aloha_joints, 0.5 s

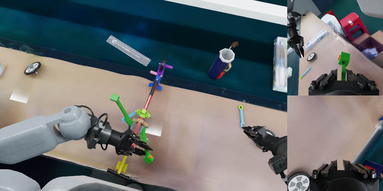R joints 16 -13 -73 114 -26 27 -32, 371 -363 130, 38 34 -86, 57 65 50, 18. L joints 54 -32 13 -130 6 -3 46, 204 -30 171, -6 -85 -52, -78 36 -51, 22. Camera 136 -28 1060, 28 7 -96, 24 -97 0
[0.946, -0.557, 0.234, -2.276, 0.108, -0.060, 0.804, 0.25, 0.273, -0.222, -1.275, 1.996, -0.451, 0.470, -0.552, 0.20]

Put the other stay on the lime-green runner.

[0.946, -0.557, 0.232, -2.277, 0.108, -0.059, 0.804, 0.25, 0.212, -0.173, -1.383, 2.006, -1.125, 0.334, -0.260, 0.20]
